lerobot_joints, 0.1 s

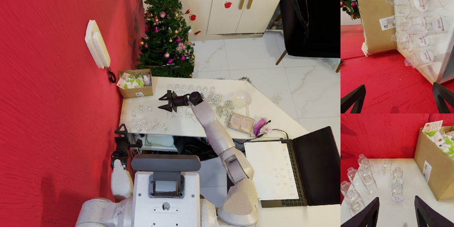R joints -28 -19 36 75 -13 -9 62, 611 72 113, 2 94 -35, 100 -3 -1, 47. L joints -29 -10 10 -125 -94 -12 27, 444 260 100, 92 4 -39, -39 -1 -92, 90. Camera 20 -21 1372, 39 3 -92, 4 -100 -1
{"right_j1.pos": -28.0, "right_j2.pos": -19.2, "right_j3.pos": 36.4, "right_j4.pos": 75.2, "right_j5.pos": -12.8, "right_j6.pos": -9.3, "right_j7.pos": 61.8, "right_grip.pos": 52, "left_j1.pos": -29.2, "left_j2.pos": -10.4, "left_j3.pos": 9.7, "left_j4.pos": -124.6, "left_j5.pos": -93.9, "left_j6.pos": -11.9, "left_j7.pos": 26.6, "left_grip.pos": 100}

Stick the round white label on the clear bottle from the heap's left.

{"done": true}
